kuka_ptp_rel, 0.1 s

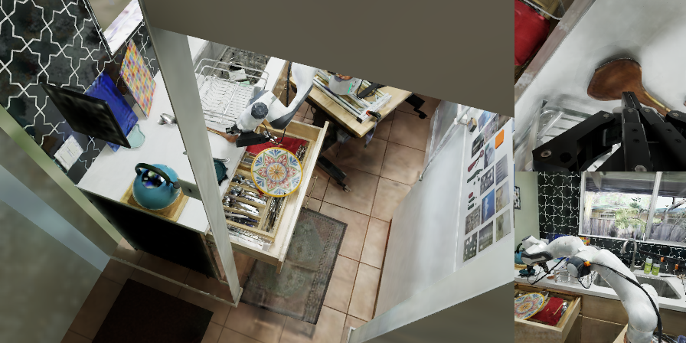R joints 15 52 -16 -52 -17 105 123, 792 -32 301, 6 -49 -87, 90 -35 25, 0. Camera 1392 833 1693, -34 -39 -86, -75 66 -1

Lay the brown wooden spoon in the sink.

PTP_REL {A1 -0.02, A2 0.15, A3 -0.02, A4 0.25, A5 0.06, A6 -0.09, A7 -0.05}
GRIP(0.0)
